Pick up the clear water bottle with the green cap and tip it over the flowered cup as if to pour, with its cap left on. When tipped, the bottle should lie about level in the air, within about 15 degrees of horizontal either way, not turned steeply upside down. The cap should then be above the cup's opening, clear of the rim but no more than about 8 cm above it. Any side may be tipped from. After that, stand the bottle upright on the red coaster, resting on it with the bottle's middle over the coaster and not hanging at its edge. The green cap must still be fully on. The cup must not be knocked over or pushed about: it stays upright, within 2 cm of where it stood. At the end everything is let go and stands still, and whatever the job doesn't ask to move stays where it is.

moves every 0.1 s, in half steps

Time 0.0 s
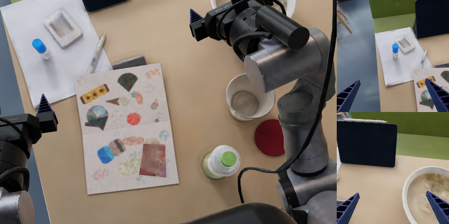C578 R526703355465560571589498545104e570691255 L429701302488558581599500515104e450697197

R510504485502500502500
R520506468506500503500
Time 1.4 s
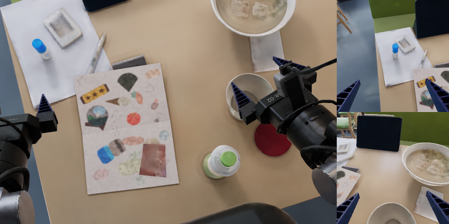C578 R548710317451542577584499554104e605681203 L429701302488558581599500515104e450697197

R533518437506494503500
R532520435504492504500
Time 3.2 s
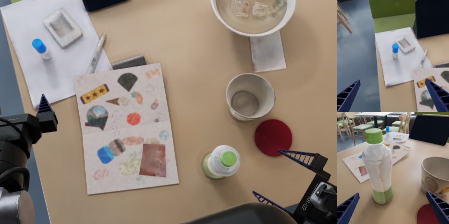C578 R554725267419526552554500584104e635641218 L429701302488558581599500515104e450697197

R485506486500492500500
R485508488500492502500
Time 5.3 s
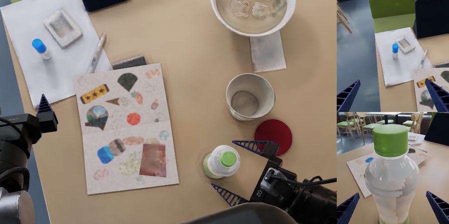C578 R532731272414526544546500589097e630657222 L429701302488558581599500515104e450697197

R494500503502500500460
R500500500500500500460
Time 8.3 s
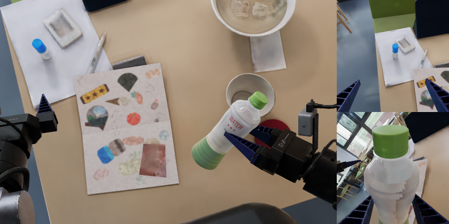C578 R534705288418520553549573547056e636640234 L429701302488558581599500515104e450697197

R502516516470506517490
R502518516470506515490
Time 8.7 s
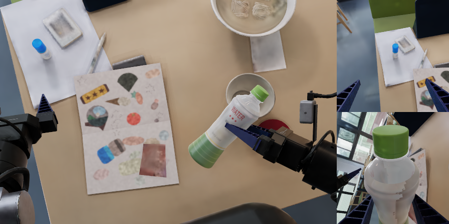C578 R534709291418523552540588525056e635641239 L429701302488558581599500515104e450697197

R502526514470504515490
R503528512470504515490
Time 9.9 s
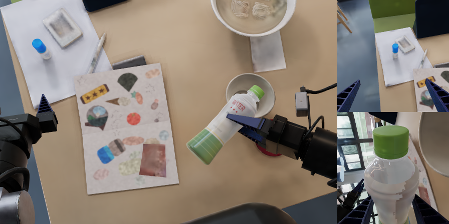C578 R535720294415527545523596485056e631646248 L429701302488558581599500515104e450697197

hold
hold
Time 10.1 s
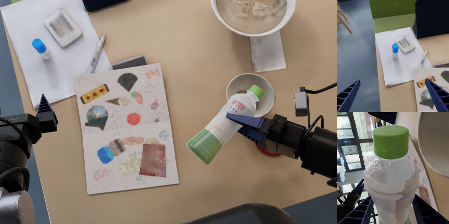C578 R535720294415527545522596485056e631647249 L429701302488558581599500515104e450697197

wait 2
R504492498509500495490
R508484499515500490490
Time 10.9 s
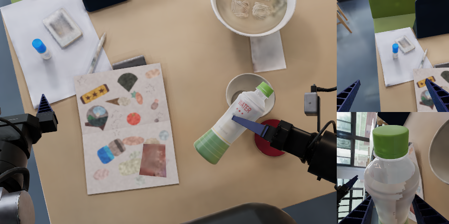C578 R539715294419529551538592510056e634640244 L429701302488558581599500515104e450697197

R519484490526498481490
R521484490526498481490
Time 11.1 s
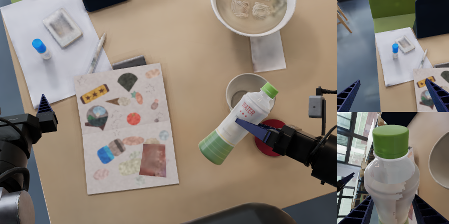C578 R541713293420529553545587520056e635637242 L429701302488558581599500515104e450697197

R522488486526498481490
R522490484528498481490
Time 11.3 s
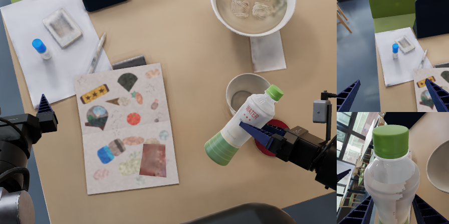C578 R543712292422529555551581529056e636635239 L429701302488558581599500515104e450697197

R524494485528498481490
R526496485526498481490
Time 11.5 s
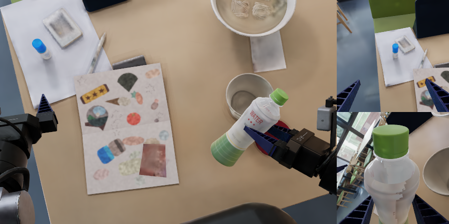C578 R546711290423529558556573539056e636634237 L429701302488558581599500515104e450697197

R526498483524498481490
R526498481526496481490
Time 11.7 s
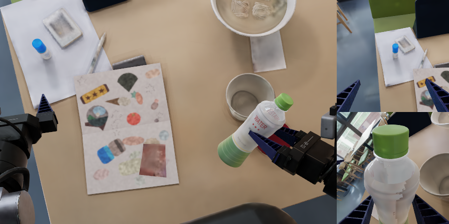C578 R548711288425528560561564546056e637632234 L429701302488558581599500515104e450697197

R526502481527496479490
R528504483527496479490
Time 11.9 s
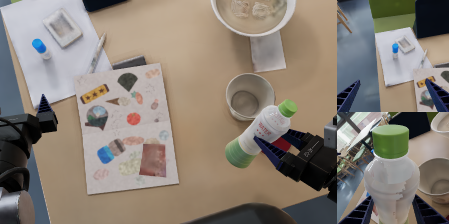C578 R551711286426528561565554554056e637631232 L429701302488558581599500515104e450697197

R530504487524496481490
R531508490527496479490
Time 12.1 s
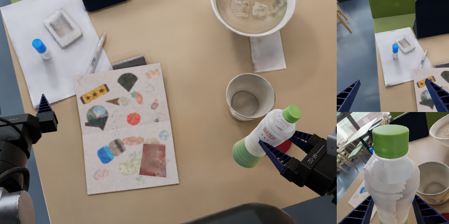C578 R554712285427527562567543560056e637631230 L429701302488558581599500515104e450697197

R531508494527494479490e501502470
R532510498525494479490
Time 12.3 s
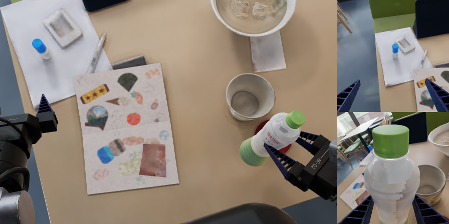C578 R557712285427527563569532566056e637631227 L429701302488558581599500515104e450697197

R533510508527496477490
R533510512527494477490
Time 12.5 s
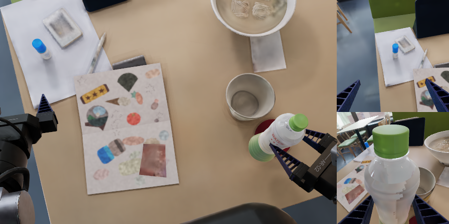C578 R560713285428526564569519570056e637632225 L429701302488558581599500515104e450697197

R534518518525494479490
R536528522525494479490
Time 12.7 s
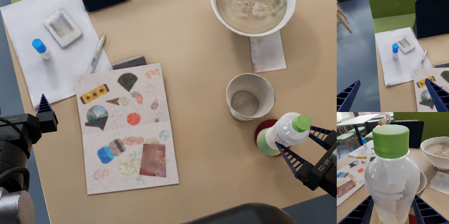C578 R564715287429526565568506573056e637633224 L429701302488558581599500515104e450697197

R526538521516496486490
R516542516505498494490
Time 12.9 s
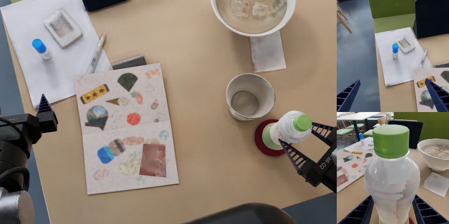C578 R566720289429526565568501574056e636637224 L429701302488558581599500515104e450697197

R511538511
R507520507
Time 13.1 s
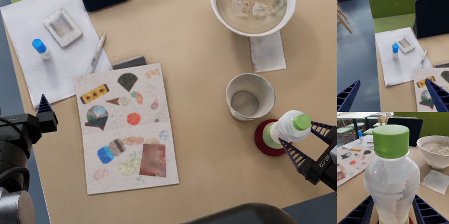C578 R567723290429526565567500574056e636640224 L429701302488558581599500515104e450697197

R502516504
R500520504
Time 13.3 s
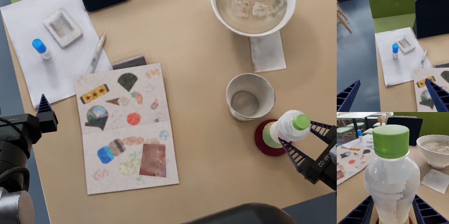C578 R567724291429526565567500574056e636642224 L429701302488558581599500515104e450697197

R500522502
R500516502
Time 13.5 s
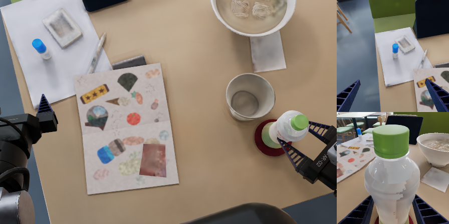C578 R567726291429526565567500574056e635644224 L429701302488558581599500515104e450697197

R500514502
R500514502
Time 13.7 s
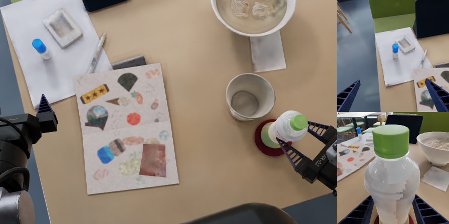C578 R567728291429526565567500574056e635645224 L429701302488558581599500515104e450697197

R500514500
R498514500
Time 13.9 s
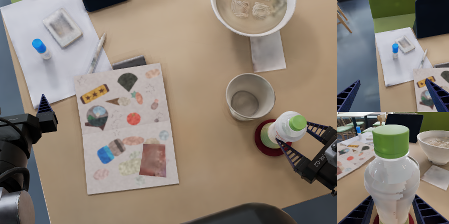C578 R567729291429526565567500574056e635646224 L429701302488558581599500515104e450697197

R500508502
hold
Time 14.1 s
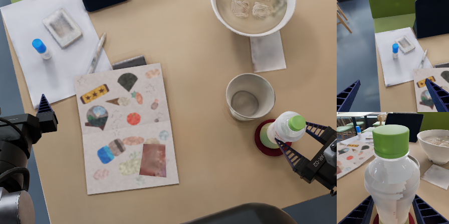C578 R567730291429526565567500574056e634647224 L429701302488558581599500515104e450697197

hold
hold
hold
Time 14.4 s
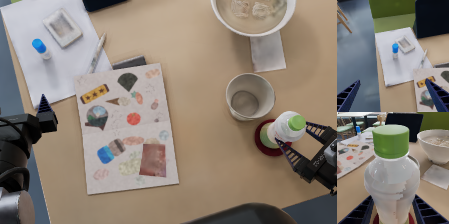C578 R567730291429526565567500574056e634647224 L429701302488558581599500515104e450697197

R500500500500500500540
R500500500500500500540
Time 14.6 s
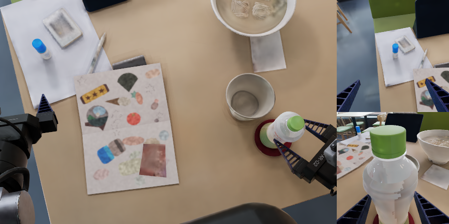C578 R567730291429526565567500574076e634647224 L429701302488558581599500515104e450697197

R500500500500500500537
R500500500500500500517
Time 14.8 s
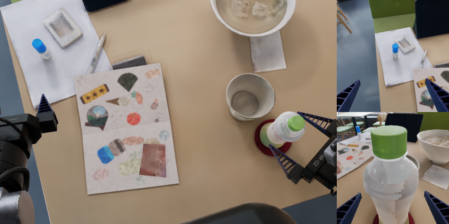C578 R567730291429526565567500574100e634647224 L429701302488558581599500515104e450697197

R500500500500500500505
hold
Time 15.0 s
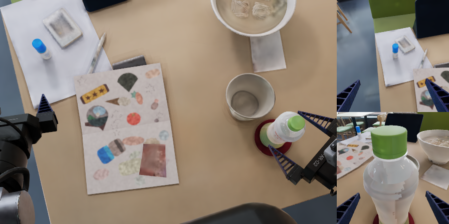C578 R567730291429526565567500574102e635646224 L429701302488558581599500515104e450697197

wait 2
R529474473
R557446446
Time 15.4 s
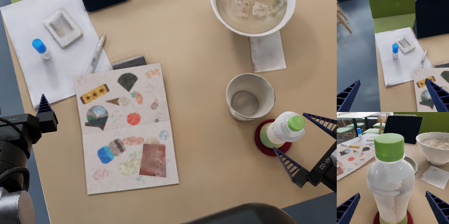C578 R571726288428525565567500574102e636642224 L429701302488558581599500515104e450697197

R570440434
R568438435
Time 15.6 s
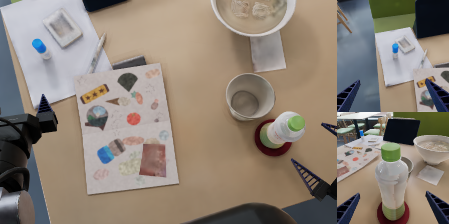C578 R578719281428525565567500574102e637633224 L429701302488558581599500515104e450697197

R539466462
R512494487
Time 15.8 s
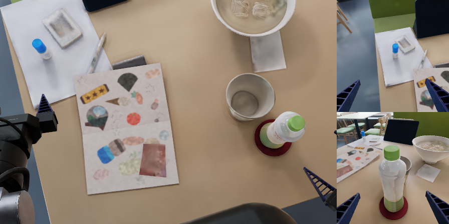C578 R581716278429526565567500574102e637629224 L429701302488558581599500515104e450697197

hold
hold
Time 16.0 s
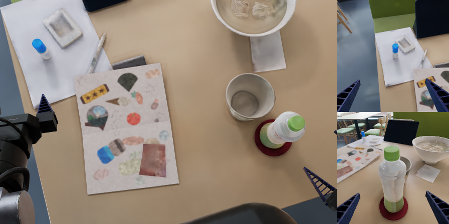C578 R581716278429526565567500574102e637629224 L429701302488558581599500515104e450697197

hold
hold
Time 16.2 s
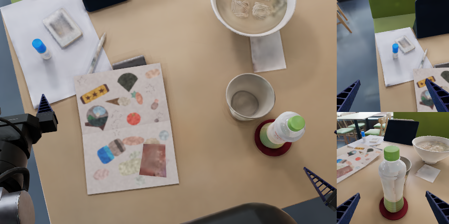C578 R581716278429526565567500574102e637629224 L429701302488558581599500515104e450697197

hold
hold
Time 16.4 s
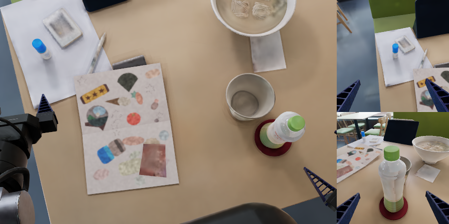C578 R581716278429526565567500574102e637629224 L429701302488558581599500515104e450697197

hold
hold
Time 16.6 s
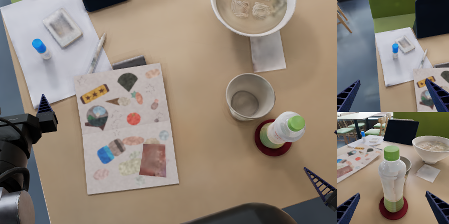C578 R581716278429526565567500574102e637629224 L429701302488558581599500515104e450697197

hold
hold
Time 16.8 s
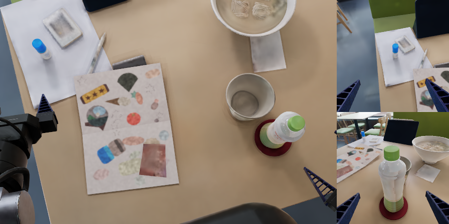C578 R581716278429526565567500574102e637629224 L429701302488558581599500515104e450697197

hold
hold
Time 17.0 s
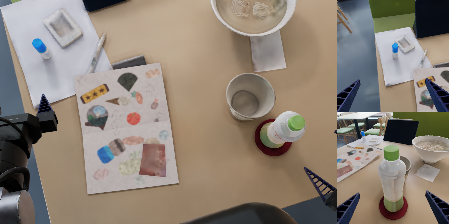C578 R581716278429526565567500574102e637629224 L429701302488558581599500515104e450697197

done
